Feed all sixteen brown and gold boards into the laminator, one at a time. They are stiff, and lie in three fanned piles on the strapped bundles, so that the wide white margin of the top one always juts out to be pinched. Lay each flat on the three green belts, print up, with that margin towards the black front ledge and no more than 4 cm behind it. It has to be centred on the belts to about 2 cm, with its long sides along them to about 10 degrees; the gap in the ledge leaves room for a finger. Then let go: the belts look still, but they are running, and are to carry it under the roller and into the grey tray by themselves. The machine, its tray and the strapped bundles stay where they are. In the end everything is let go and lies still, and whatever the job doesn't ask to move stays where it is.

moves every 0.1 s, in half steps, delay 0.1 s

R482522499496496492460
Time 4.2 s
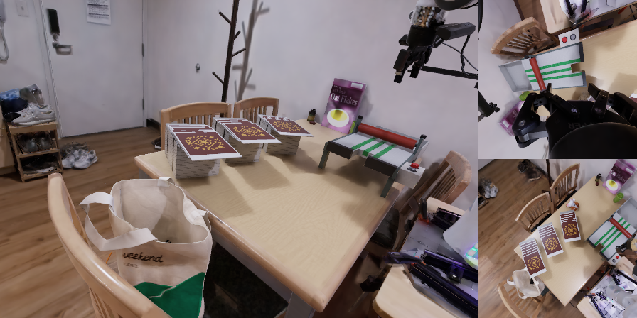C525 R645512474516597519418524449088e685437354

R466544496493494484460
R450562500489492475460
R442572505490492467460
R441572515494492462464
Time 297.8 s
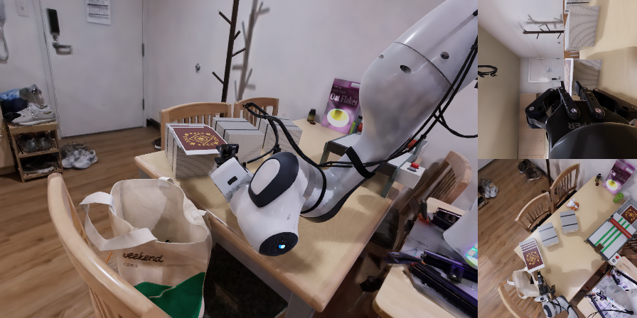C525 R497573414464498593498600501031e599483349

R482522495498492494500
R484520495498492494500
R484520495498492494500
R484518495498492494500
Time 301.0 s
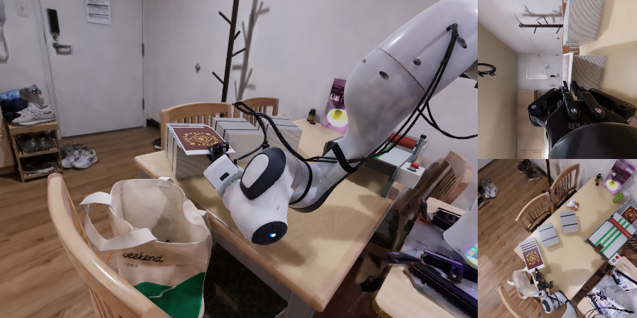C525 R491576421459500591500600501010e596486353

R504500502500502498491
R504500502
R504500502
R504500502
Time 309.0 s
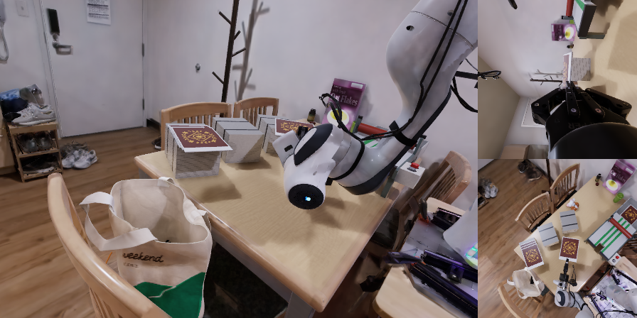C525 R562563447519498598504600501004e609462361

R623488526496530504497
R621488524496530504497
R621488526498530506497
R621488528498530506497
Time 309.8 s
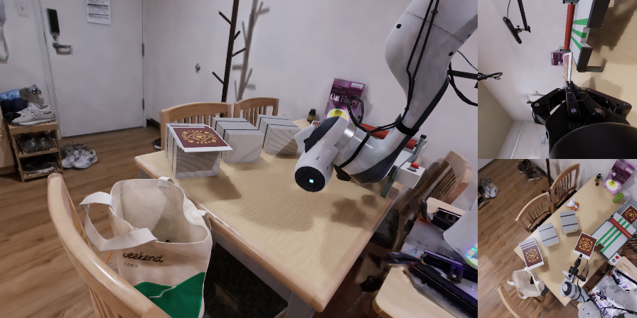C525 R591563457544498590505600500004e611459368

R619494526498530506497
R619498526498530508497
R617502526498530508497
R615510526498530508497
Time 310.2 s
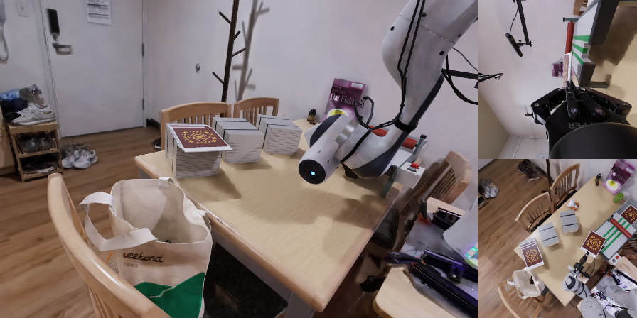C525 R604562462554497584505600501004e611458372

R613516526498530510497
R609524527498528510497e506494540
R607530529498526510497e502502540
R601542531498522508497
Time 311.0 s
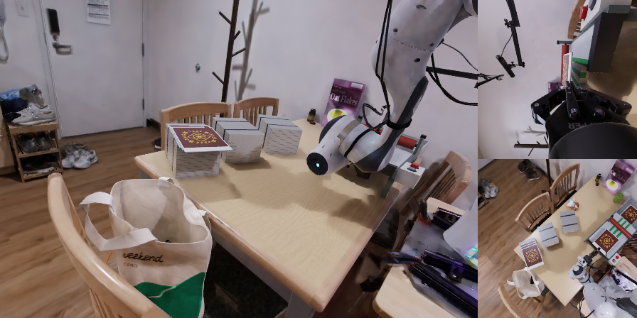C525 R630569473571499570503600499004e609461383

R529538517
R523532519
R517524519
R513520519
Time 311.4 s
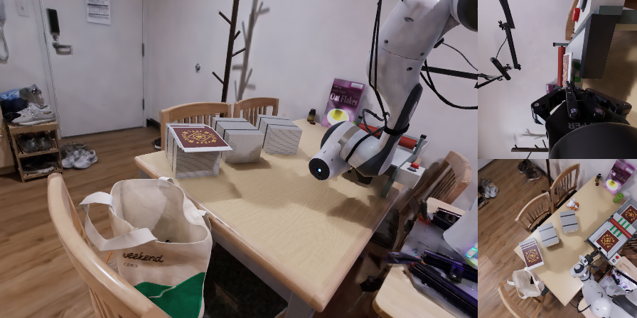C525 R634574474571499570503600499004e606464384

R509518516
R509520516
R509520516
R509522516
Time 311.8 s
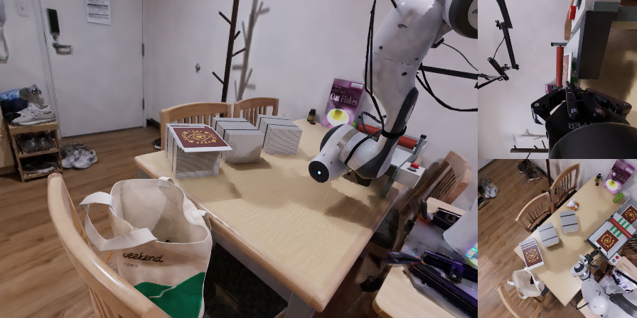C525 R634576475572499570502600499004e605466385

R509518514
R507512512
R507508510
R506504508
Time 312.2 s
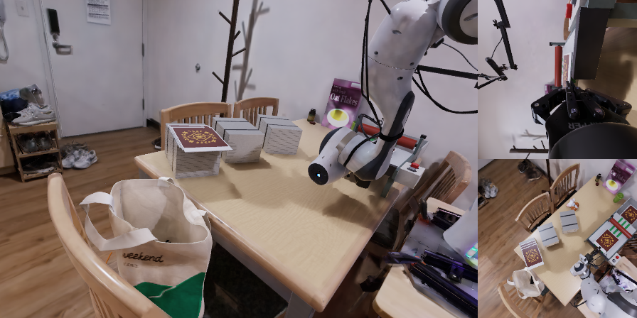C525 R635578476572499570503600499004e604468385

R506504508
R506502508
R506500506
R504500502
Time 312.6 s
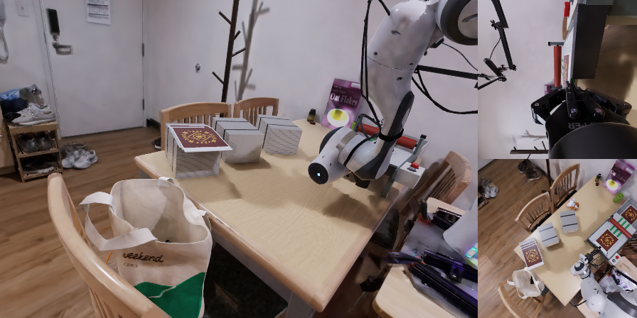C525 R635579477572500570501600500004e604468386

hold
hold
hold
hold
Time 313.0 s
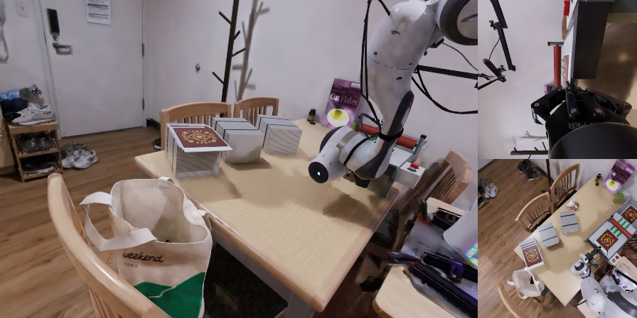C525 R635579477572500570500600500004e604468386

hold
hold
hold
hold
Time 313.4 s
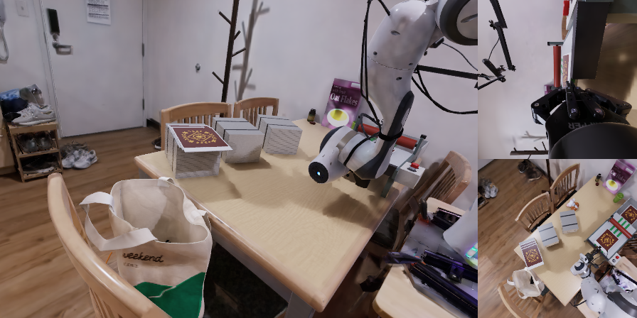C525 R636579477572500570500600500004e604468386

hold
hold
hold
hold
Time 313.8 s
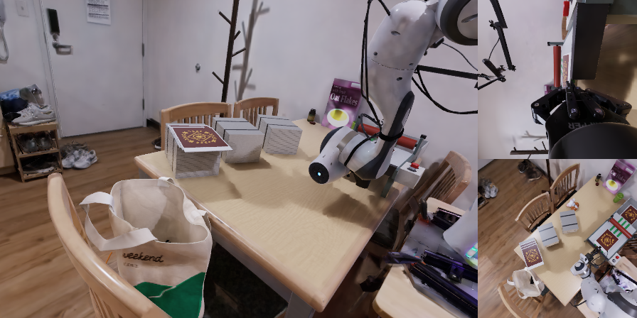C525 R635579477572500570500600500004e603468386

hold
hold
hold
hold
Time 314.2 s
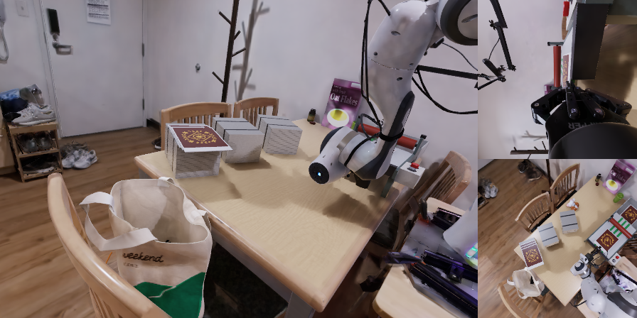C525 R635579477571500570500600500004e603468385

hold
hold
hold
R500498500500500500527
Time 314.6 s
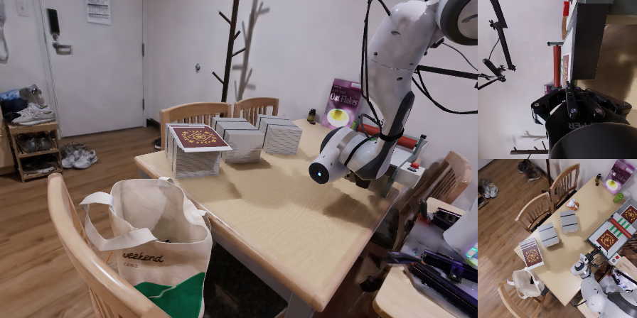C525 R635579477571500570500600500004e603468385

R500498500500500500527
R500498500500500500525
R500498500500500500516
R500498500500500498508
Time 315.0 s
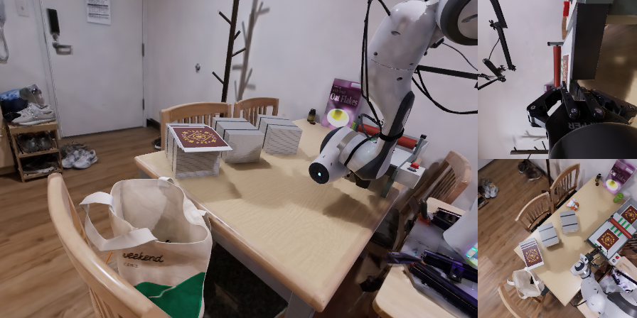C525 R635579477571500570500600500027e603468385

hold
hold
hold
hold
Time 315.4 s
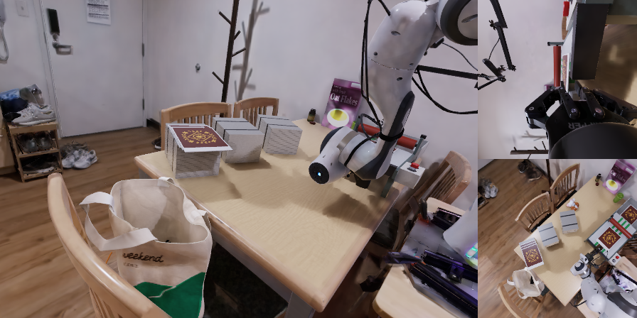C525 R635579477571500570500600500032e603468385

hold
hold
hold
hold
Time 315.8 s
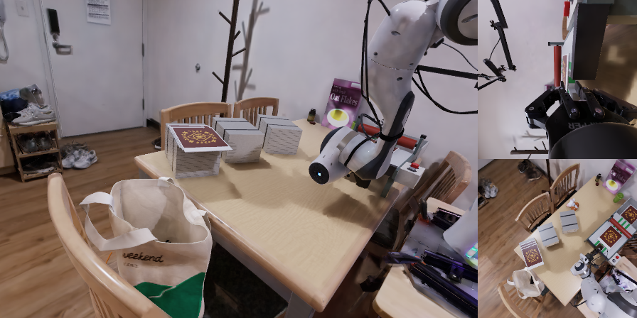C525 R636579477572499570501600500032e603468385

hold
hold
hold
hold
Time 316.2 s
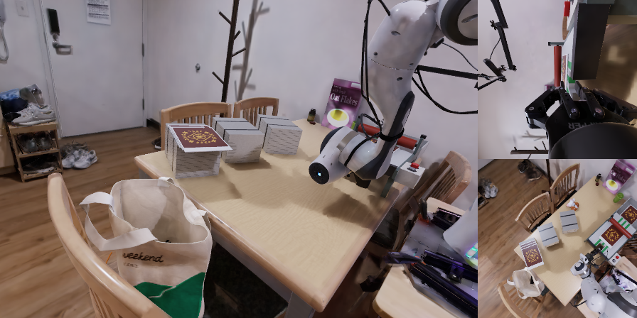C525 R636579477572499570501600500032e603468385

hold
hold
hold
hold
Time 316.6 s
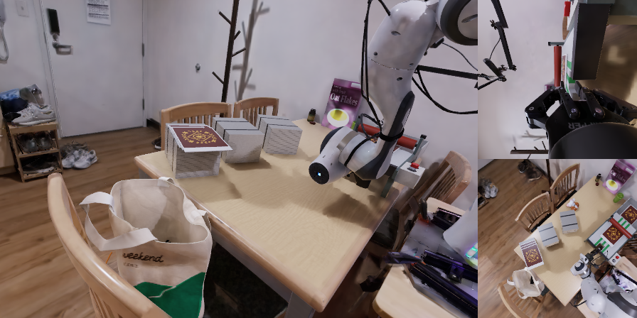C525 R636579477571499570501600500032e603468385

hold
hold
hold
hold
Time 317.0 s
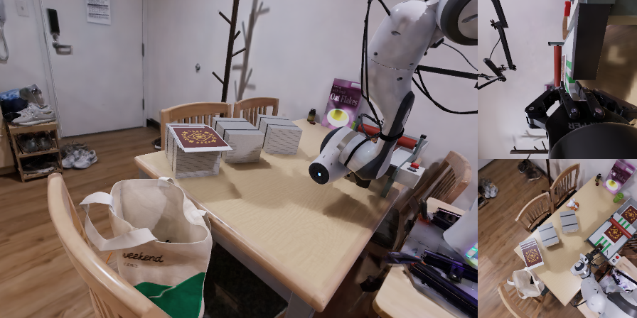C525 R636579477571499570501600500032e603468385

hold
hold
hold
hold
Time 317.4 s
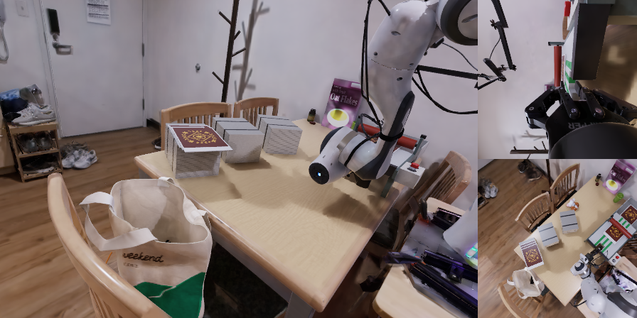C525 R636579477571499570501600500032e603468385

hold
hold
hold
hold
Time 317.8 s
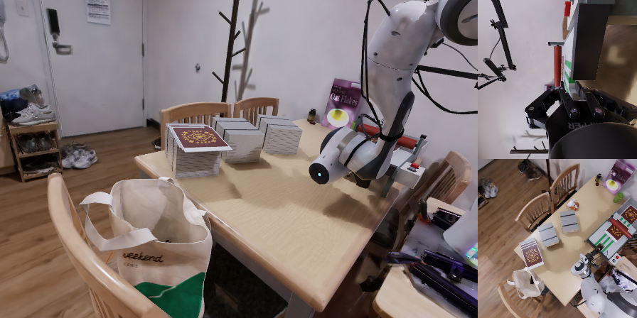C525 R636579477571499570501600500032e603469385

hold
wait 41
R491494490
R479486479
R466468462
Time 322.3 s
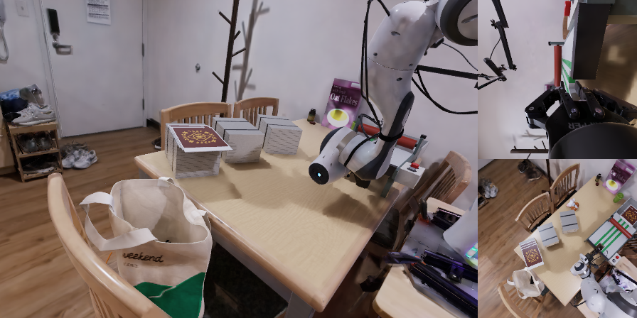C525 R635578476571499570502600500032e604468385

R454450450
R444434449498496502500
R440424453496490502500
R438424461498486502500
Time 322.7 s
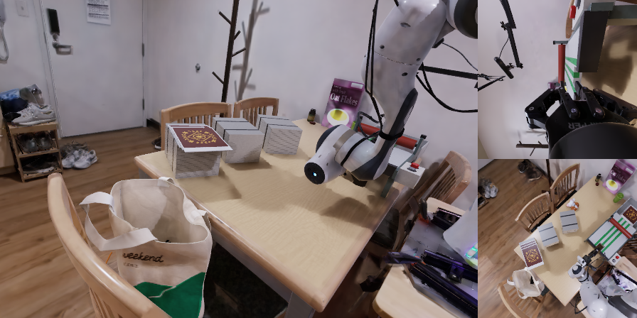C525 R626572471569496572502600503032e606465381

R440426465498484500500
R436436467498480500500
R429444470498478498500
R423452470498476498500
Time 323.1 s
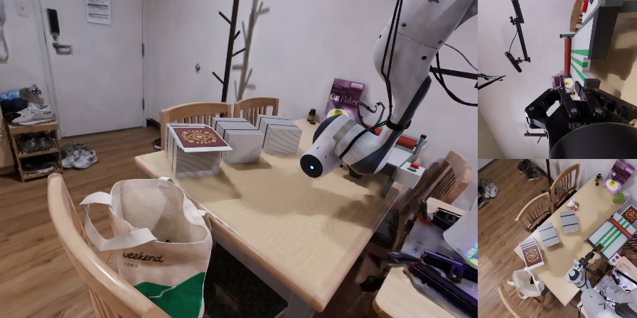C525 R616563467565496576501600505032e610459377

R419460470498476498500
R413466470496474498500
R407472469496474500500
R405476469496474500500
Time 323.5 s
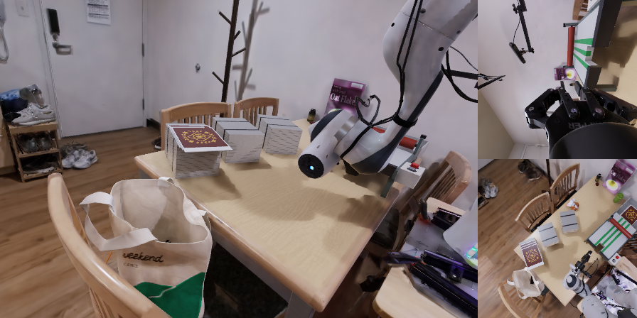C525 R603558462555495584500600506032e612456372

R405480467496474500500
R405484467496474498500
R403486467496474498500
R404488465496474498500
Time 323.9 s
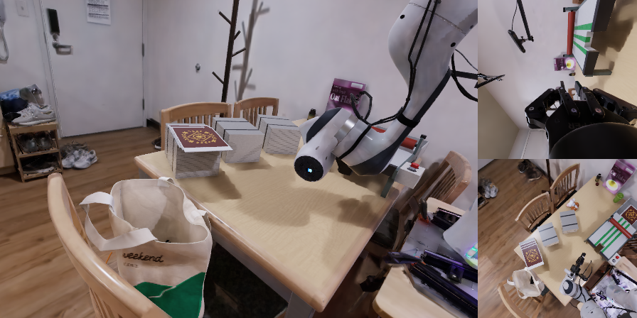C525 R589557457544497589498600505032e613456369

R404490465498474498500
R402494465498472496500
R402496465498472496500
R401500467498472496500e494508490
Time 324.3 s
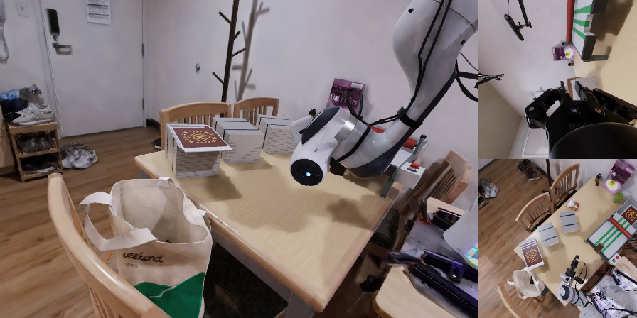C525 R577556452535498594497600504032e613456366

R399504467498472496500e491510490
R399508467498472496500
R401510469498474496500
R399512469498474494500
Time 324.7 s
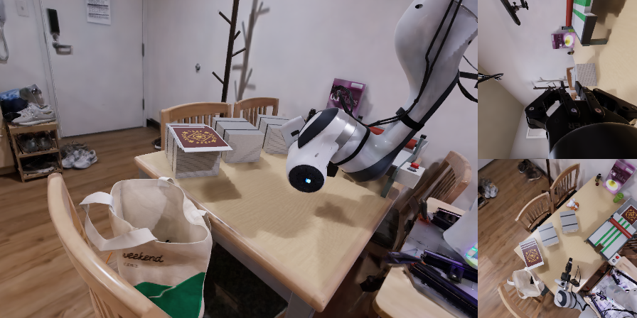C525 R561555446521498598496600503032e612457364

R398514467496474494500
R396516465496472494500
R394520463496470496500
R394522463496470496500
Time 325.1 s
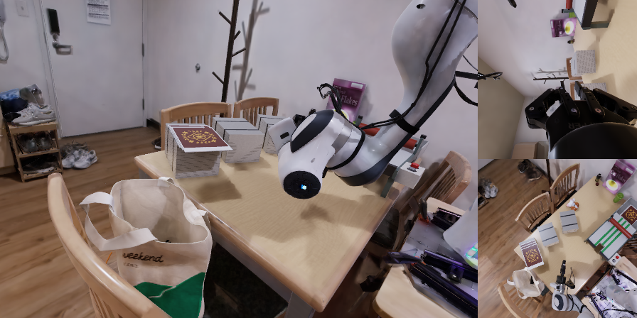C525 R548556440510498600496600502032e610460362

R396524463496470494500
R396526461496472494500
R396528461496472494500
R394530459496470492500
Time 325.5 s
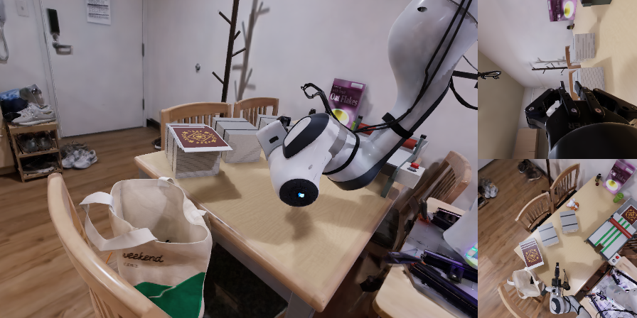C525 R534557435498499600495600501032e608463360

R394532459496470492500
R396536457496470492500
R398538457496470490500
R400544455498470490500
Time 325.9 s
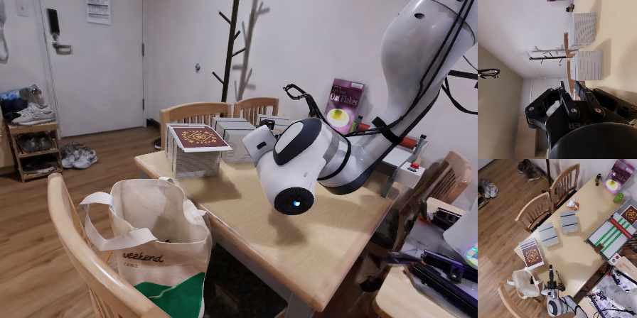C525 R520560429485500599497600499032e605467359

R400548453498472490500
R404556451500472490500
R408558451500472490500
R430550463500478492500
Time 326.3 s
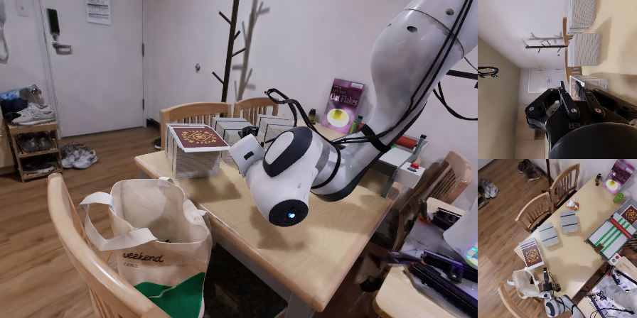C525 R510565424475501597498600499032e603471357

R437548469502478492500
R441544473502480494500
R445542475502480496500
R451540478502482498500
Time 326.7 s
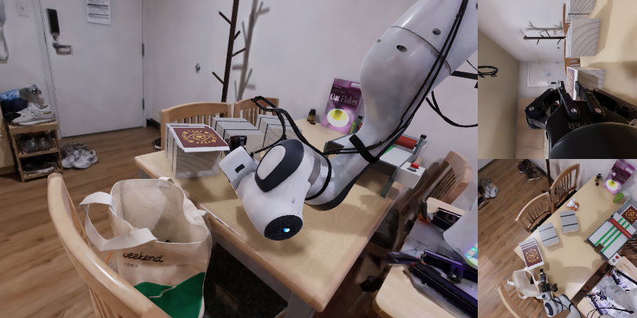C525 R501571420467500594500600500032e599477356

R455536484500486498500
R460530490498488498500
R462526494498490498500
R464524498498492498500
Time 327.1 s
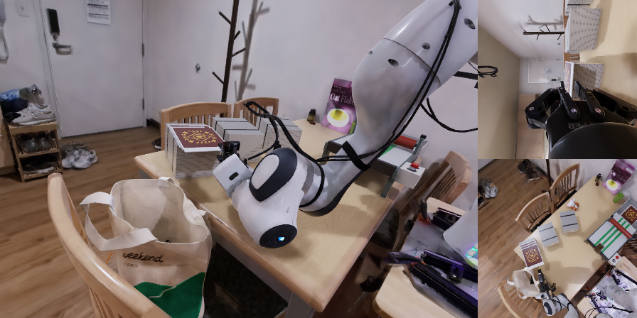C525 R497573419464499593499600501032e597481356

R466524500498492496500
R466524502498492496500
R468522500498492494500
R474520499498492494500
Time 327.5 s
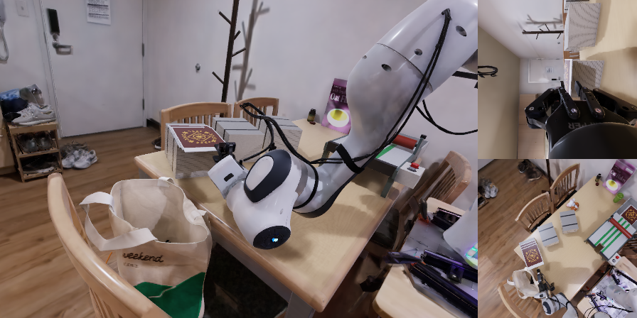C525 R495574419464498593498600501032e596483356

R478516497498492494500
R482514495498492494500
R484514495498492492500
R484514495498492492500
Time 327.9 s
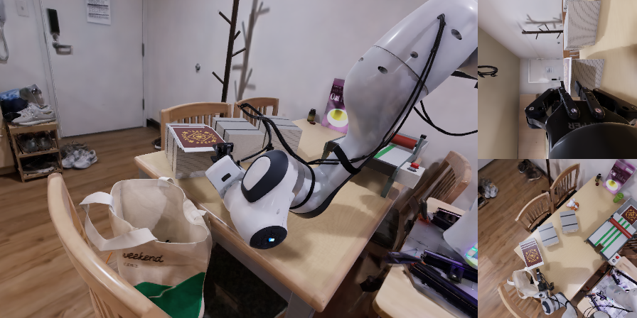C525 R494575419463499593498600500032e596485356

R488512497500494494500
R492506500
R496504498
hold
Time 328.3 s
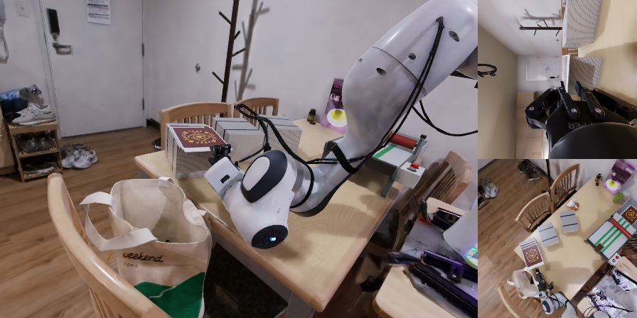C525 R492577420461500592501600500032e596485356

R498498496
R500496496
hold
hold
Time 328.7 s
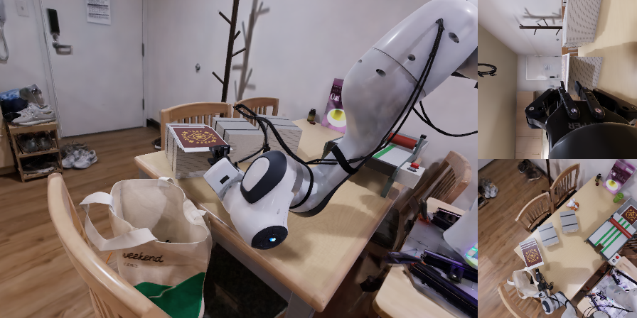C525 R492577419461500592501600500032e596485356

hold
hold
hold
hold
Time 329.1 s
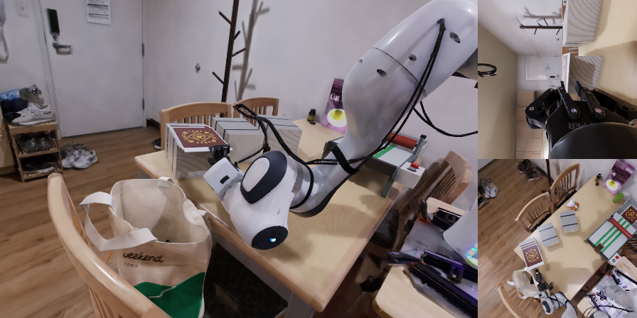C525 R492577419461500592501600501032e596485356

hold
hold
hold
hold
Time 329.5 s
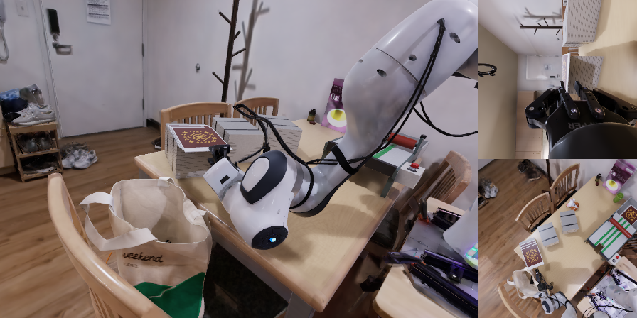C525 R492577419461500592501600501032e596485356

hold
hold
hold
hold
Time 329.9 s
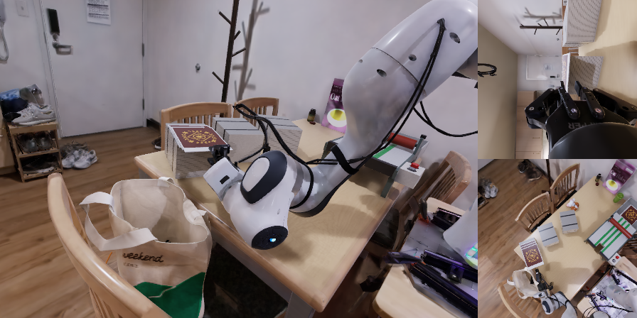C525 R492577419461500592501600501032e596485356

hold
hold
R495500518
R488500535
